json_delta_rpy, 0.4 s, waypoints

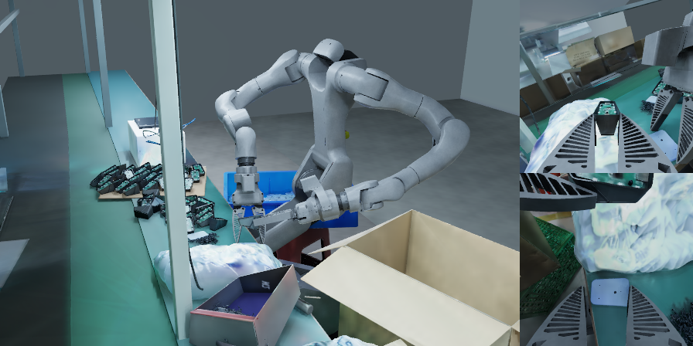R 375 218 23, 12 47 -87, 97 -26 0, 73. L 382 321 136, 92 -31 -24, -38 -87 -33, 39. Camera 883 1682 818, -33 -88 -34, -94 35 0

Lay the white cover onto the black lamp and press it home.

{"right": {"position": {"x": 6.3, "y": 3.9, "z": -5.1}, "rotation": {"roll": 0.3, "pitch": -0.4, "yaw": -0.6}, "grip": 0.62}, "left": {"position": {"x": 0.0, "y": -0.1, "z": 0.0}, "grip": 0.00}}
